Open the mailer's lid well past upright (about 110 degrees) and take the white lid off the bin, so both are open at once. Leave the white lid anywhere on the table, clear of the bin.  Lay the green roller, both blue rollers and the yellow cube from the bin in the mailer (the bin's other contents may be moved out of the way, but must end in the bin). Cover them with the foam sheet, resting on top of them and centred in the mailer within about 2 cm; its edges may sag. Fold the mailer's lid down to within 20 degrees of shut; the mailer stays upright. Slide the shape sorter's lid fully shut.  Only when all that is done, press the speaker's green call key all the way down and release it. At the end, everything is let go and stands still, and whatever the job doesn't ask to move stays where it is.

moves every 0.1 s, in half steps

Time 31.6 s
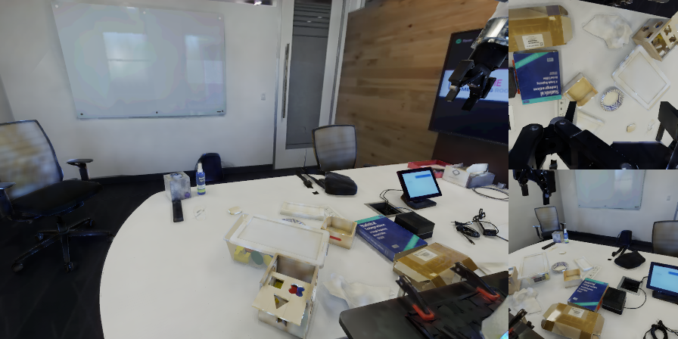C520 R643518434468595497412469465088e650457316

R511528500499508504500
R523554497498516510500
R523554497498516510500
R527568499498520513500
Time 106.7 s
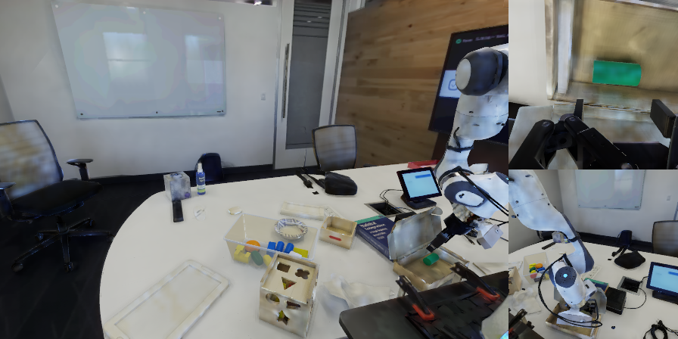C520 R674649451482594529418502443075e644489399

R453338490500496497500
R446334488500494497500
R438336482500494494500
R432340479500494494500
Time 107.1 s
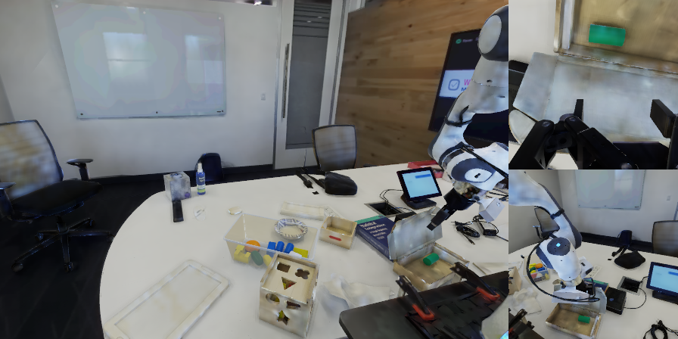C520 R669625453484595528420505440075e640472384

R408358478499492493500
R389374478499488493500
R381410476499488493500
R384442476499488493500
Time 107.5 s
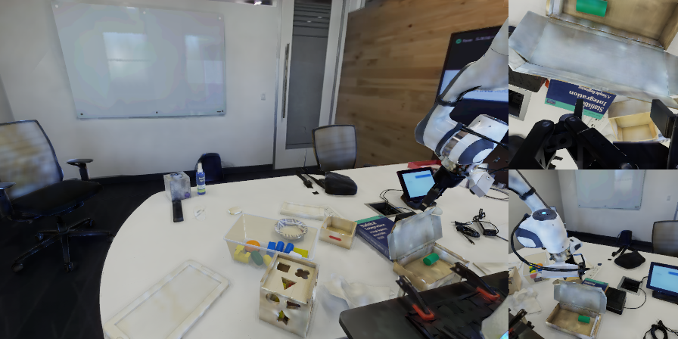C520 R654607453487595528425509434075e636461366

R396466476499490493500
R428484478497494494500
R429496482499494493500
R425500486499492493500
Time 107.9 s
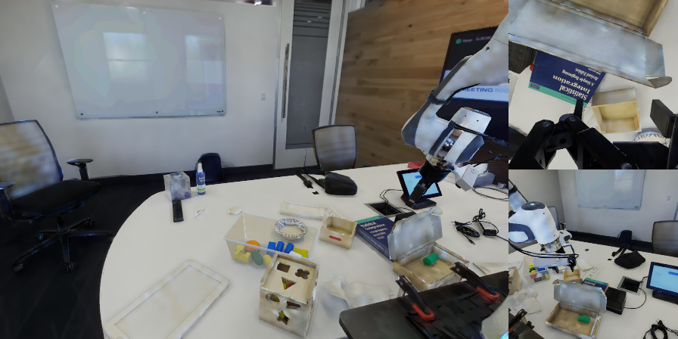C520 R641603451489596527429511430075e634459360

R411504489497490491500
R425504492499492493500
R421504491499492493500
R418506491499490493500
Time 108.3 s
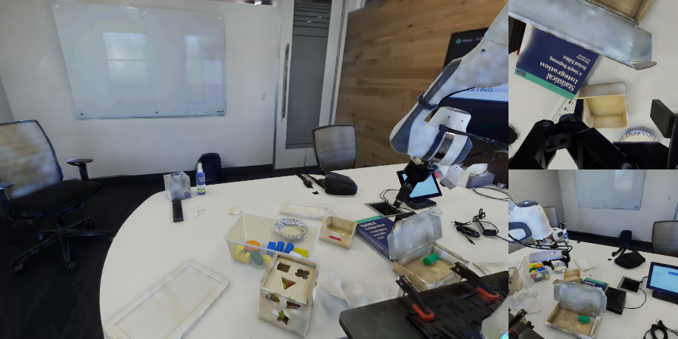C520 R629603451492596526434515426075e631458359

R410506491497490491500
R429506491499492493500
R429508491499494493500
R431510492497494491500
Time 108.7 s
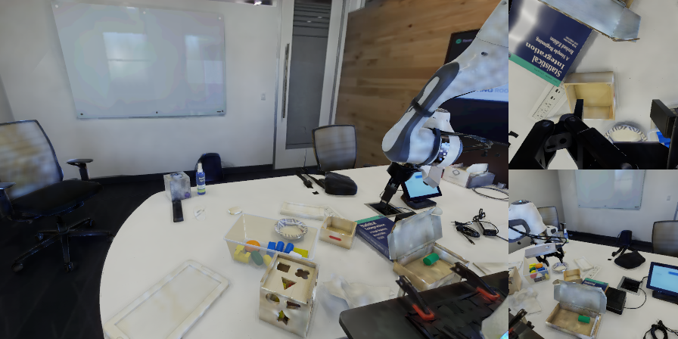C520 R616603450494596526440517422075e629458358

R422512492497492491500
R439514495497494491500
R436518498497494491500
R435522502496494490500
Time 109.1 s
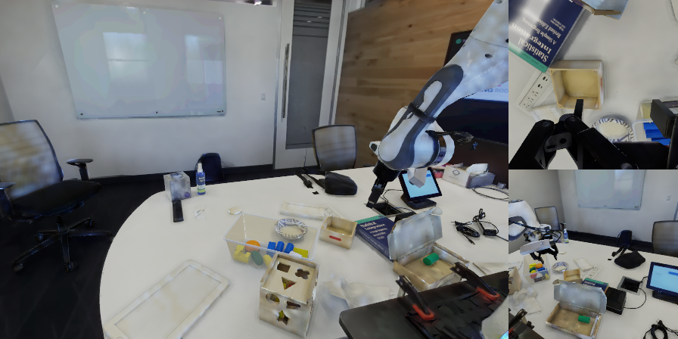C520 R604602448494596526445519419075e626458358

R426524508497494489500
R442524512497496489500
R440528514496496487500
R436530515494496486500
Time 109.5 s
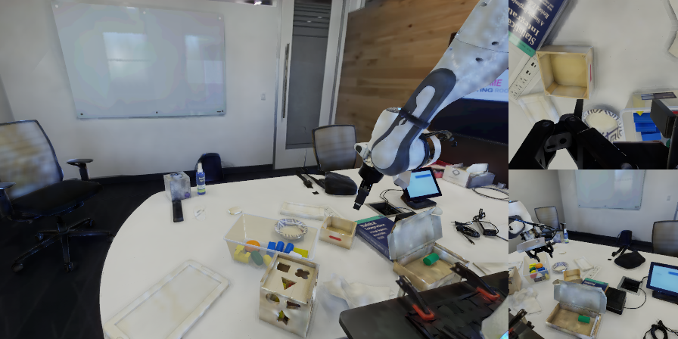C520 R592604448495596526449520417075e621460359

R428532515496494484500
R445528515494496486500
R442532515496496484500
R440534516496496484500
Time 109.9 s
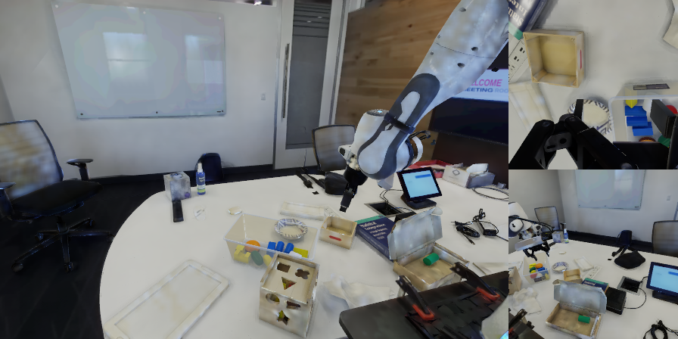C520 R580606447497596526453521415075e614462360

R429536516496496484500
R445532515496498484500
R439536515497498486500
R435538513497496486500
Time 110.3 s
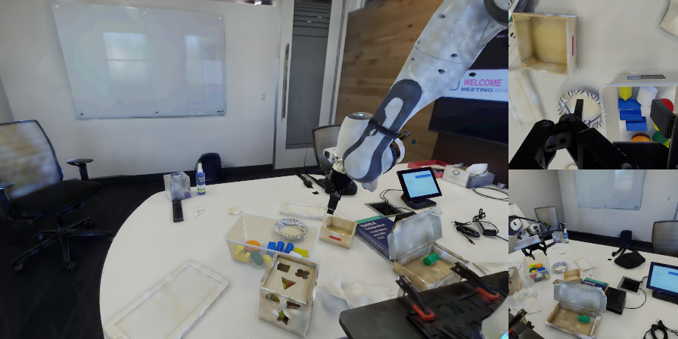C520 R569608448499597526456523413075e607465362

R423542513496496484500
R438538511496498487500
R433542512496498487500
R429544511496498487500
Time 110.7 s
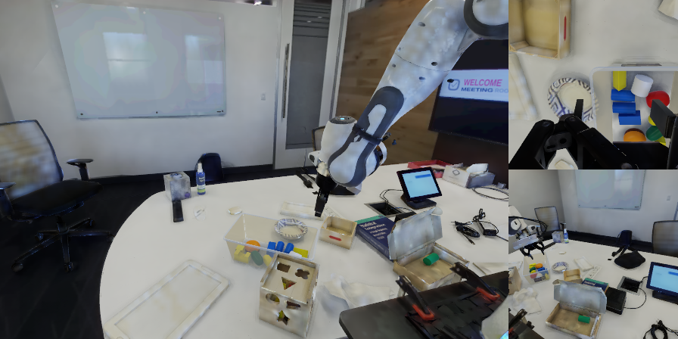C520 R559611448500597526460524411075e600469363

R419548509496498487500
R433542509496500487500
R429544508496500487500e436550515
R425546509496500487500e436552515
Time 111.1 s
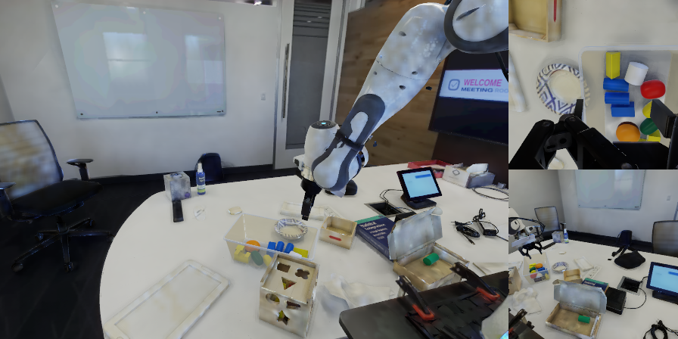C520 R547615448502597525463524410075e593473364

R416548509497498486500
R436542512499498487500
R438550513499498487500
R435556513499496487500
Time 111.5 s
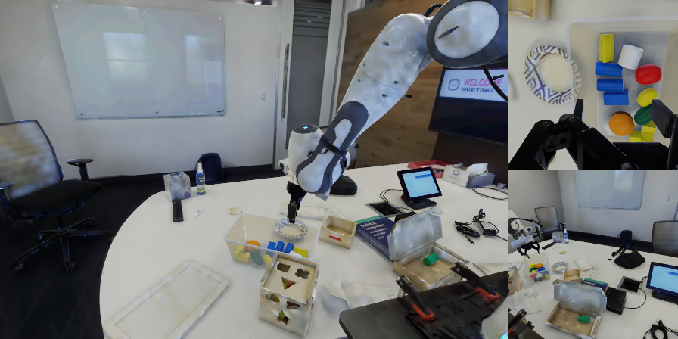C520 R536619448503597525465525409075e587478365

R425562512499496484500
R439556509497498486500
R453574515499500487500
R469592519499500487500
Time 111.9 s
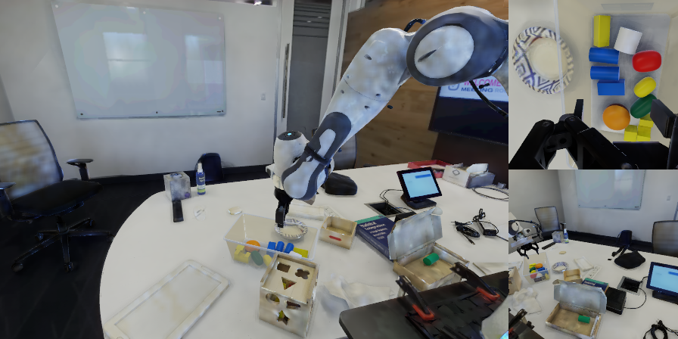C520 R527624449504597525468525409075e581485367

R477608525499500487500
R484594521499500490500
R491598523497502491500
R497598525497502494500
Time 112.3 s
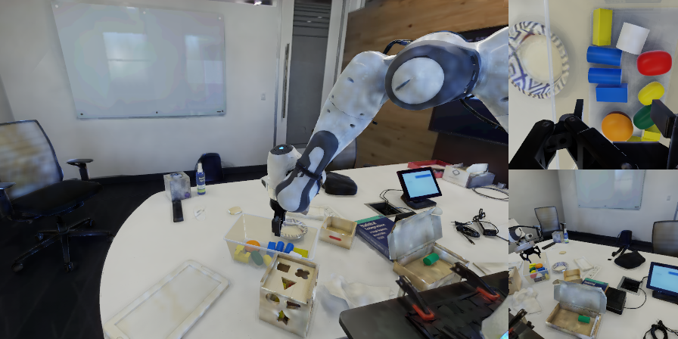C520 R525635451507596525470526408075e576494370

R500596525
R500592525
R498576518
R497568514
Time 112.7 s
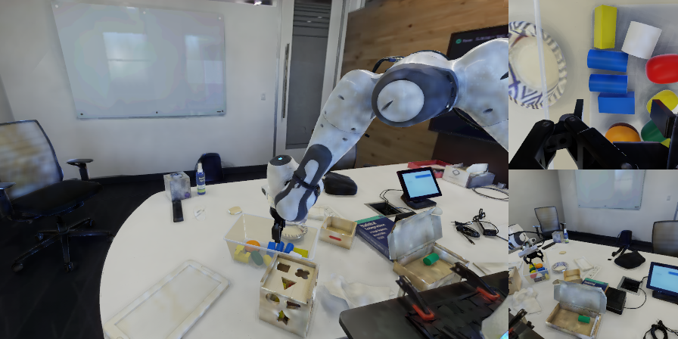C520 R526644454508596525469526409075e574501374

R497560511
R496556510
R498552510
R500550508
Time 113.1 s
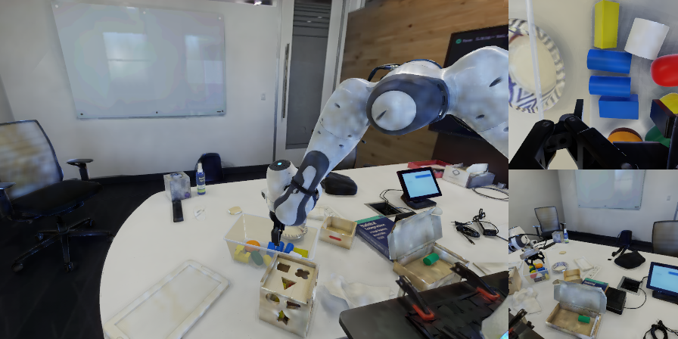C520 R526648456508596525469526409075e573505375

R500548508
R500548506
R500548506
R500544503
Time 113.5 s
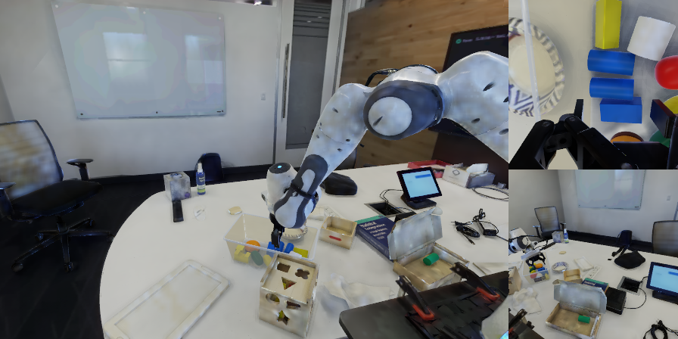C520 R526651457508596525469526409075e572507377

R499538501
R500532500
R500530500
R500528500
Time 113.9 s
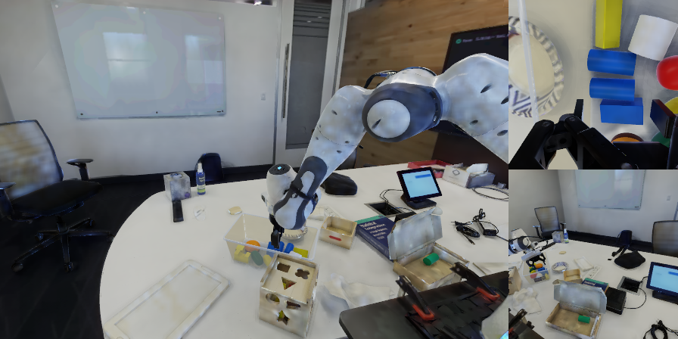C520 R526652457508596525469526409075e572509377

R501528499
R501526499
R501520499
R500510500
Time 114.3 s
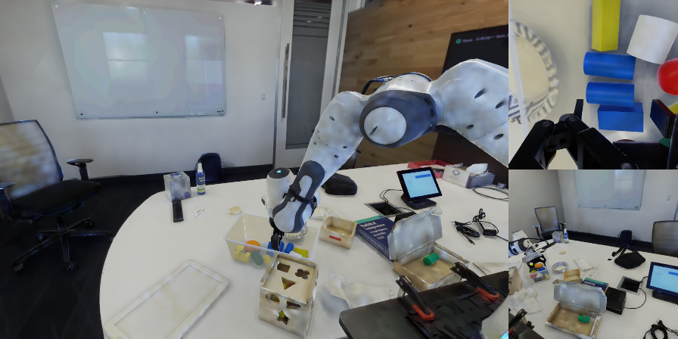C520 R526656457508597524469526409075e571511377

hold
R500494500
R501492499
R503494497
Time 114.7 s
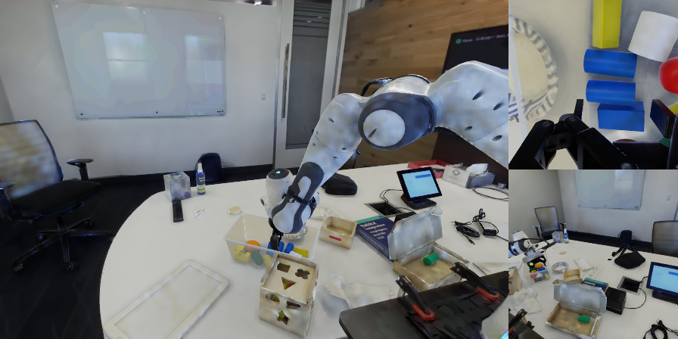C520 R526656457508597525470526408075e571512377

R504494496
R504494496
R506494497
R506494497
R507496499
R506496497
R506496497
R503496497
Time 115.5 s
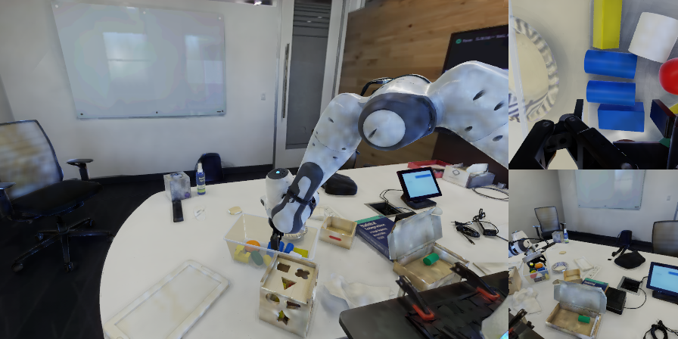C520 R526656457509597525470526408075e571512377

R503496497
R503498497
R503498497
hold
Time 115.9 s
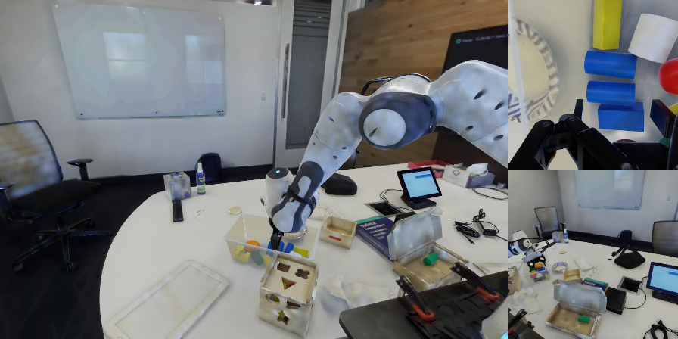C520 R526656457509597524470526408075e571512377

hold
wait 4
R500508503
R501514504
R501520504
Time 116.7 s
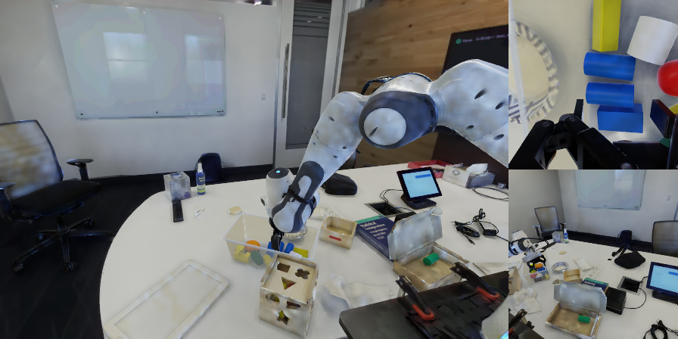C520 R527656456509597524470526408075e571511377

R503524506
R503530509
R501534510
R498532513
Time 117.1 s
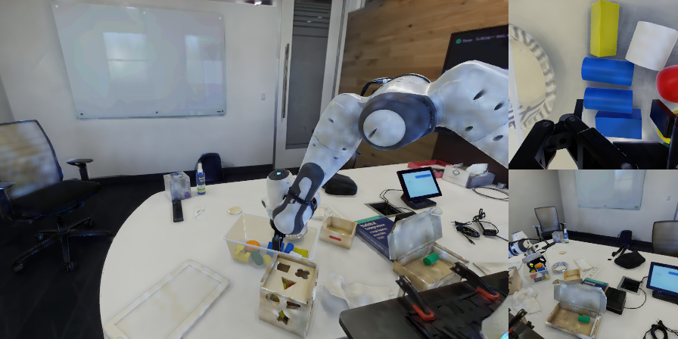C520 R528657456510597524470526408075e571512377

R494526514
R491520517
R490518518
R490518518
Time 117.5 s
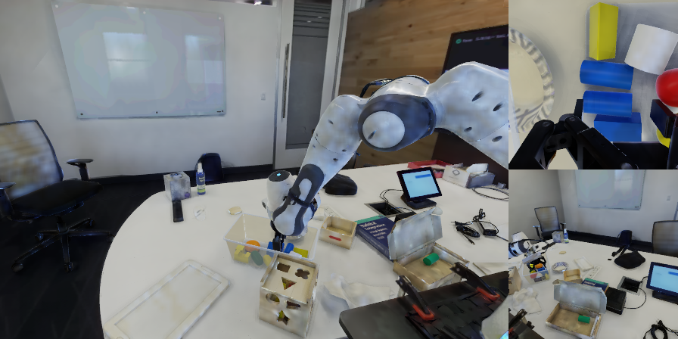C520 R528658456511597523470526408075e570513377

R490516515
R491514514
R491510508
R494504503
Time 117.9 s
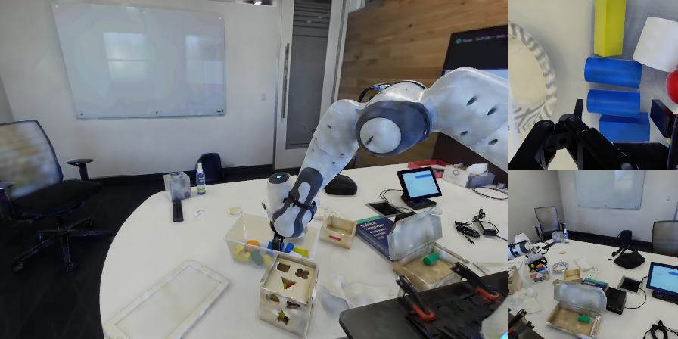C520 R528660458510596525470526408075e570515378

R496500499
R496498496
R497498494
R500498494
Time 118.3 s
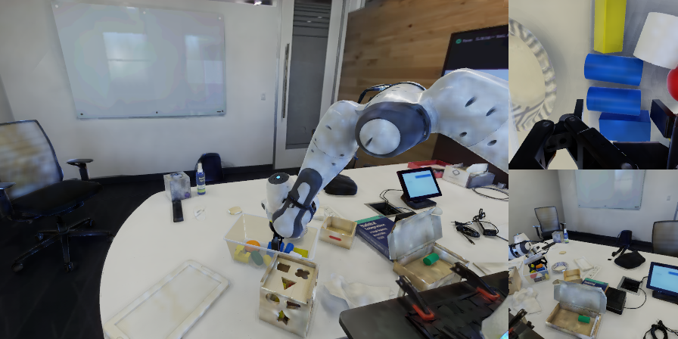C520 R527661458509596525470526408075e570516378

R501498496
R503496497
R503496497
R503496497
R501496496
R501496496
R501496496
R503496497
R503496497
R503496497
R503496497
R504498496
R503498497
R503500497
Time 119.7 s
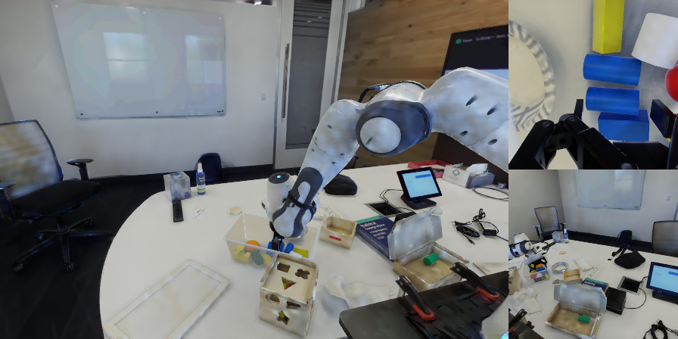C520 R527660458509597524469526408075e570515378

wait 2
R500506503
R499510507
R497516508
R498522510
R500526511
R500532511
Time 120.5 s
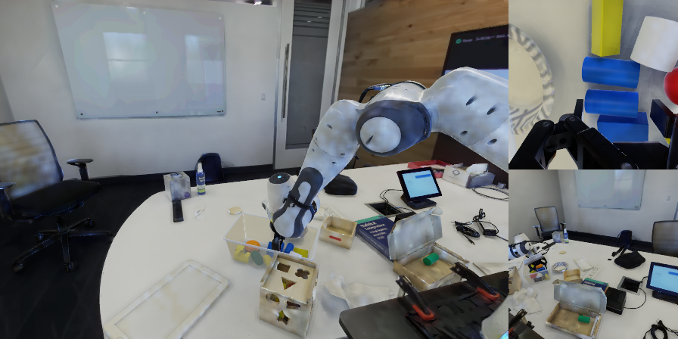C520 R528661457509597524469525408075e571515379

R498530513
R494526514
R490520515
R489518517
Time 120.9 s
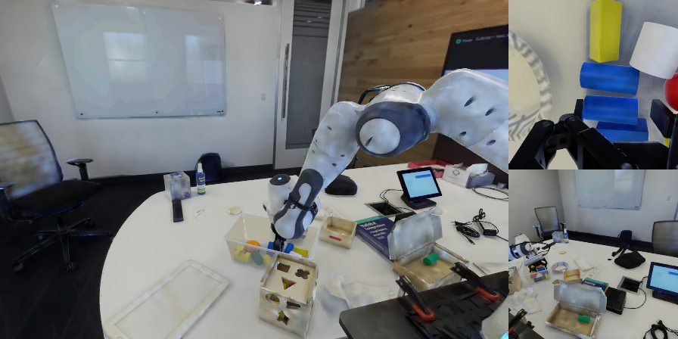C520 R529662457510597523469525408075e571516379

R489516517
R489518517
R491516514
R493514510
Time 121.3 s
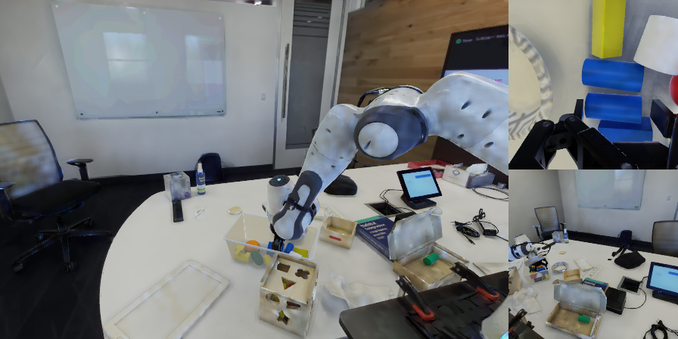C520 R528664458509597524469526408075e570518379

R494508506
R497502506
hold
R501496501
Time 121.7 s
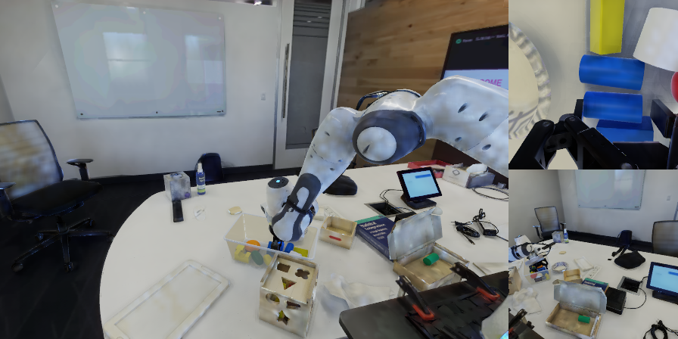C520 R527665459509597524469526408075e570520380

R503496500
R503496500
R504496499
R504496499
R503498497
R503498497
R503498497
R503498497
R503498497
R503498497
R503498497
R503498497
R503498497
R503498497500500500460
R501496499500500500460
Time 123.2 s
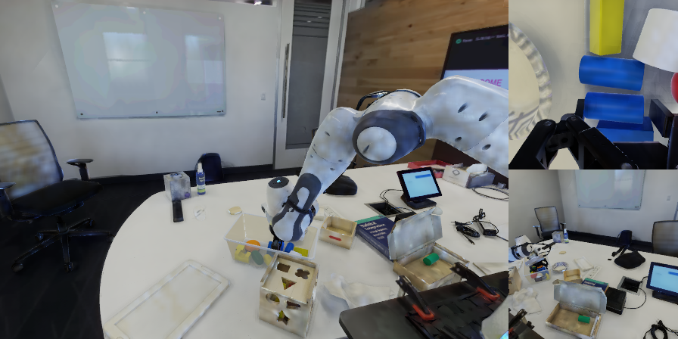C520 R527665459509597525469526408069e570520380

R501496499500500500460
R501496499500500500460
R500496500500500500460
R499496499500500500460
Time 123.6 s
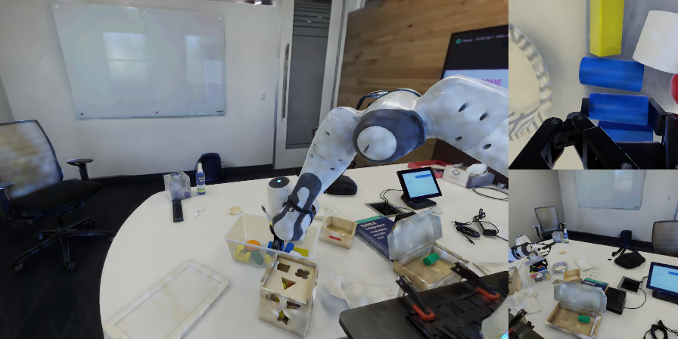C520 R527665459509597524469526408064e570519380

hold
hold
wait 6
R499486496
R497470491
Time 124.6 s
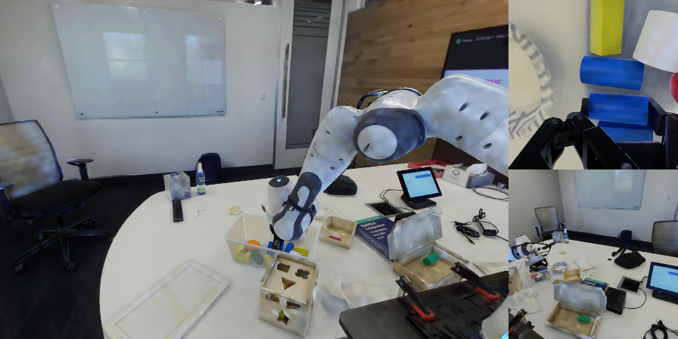C520 R527664459509597524469526408064e570519380

R494448486
R495432480
R495398472
R499372465
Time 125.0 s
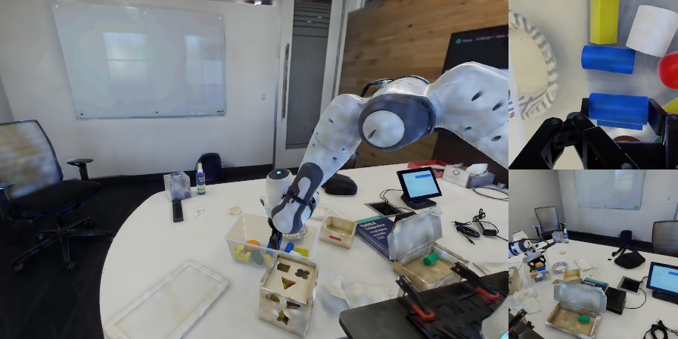C520 R525656458507597525469526408064e571513378

R519352459499504496490
R540344452497506494490
R571372458496510496490
R591402464497512497490
